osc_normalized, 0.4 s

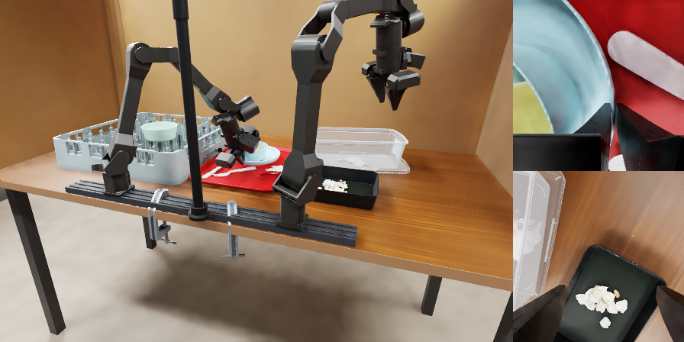R 266 -427 265, 20 -14 -97, -88 -46 -12, 63. L 333 13 25, 44 -8 -89, -88 17 -45, 2. Camera -638 -388 404, 88 31 -37, 34 -94 0

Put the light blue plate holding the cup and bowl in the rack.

[0.000, 0.000, 0.000, 0.000, 0.000, 0.000, -0.49, -0.002, 0.000, 0.090, 0.000, 0.000, 0.000, 1.00]
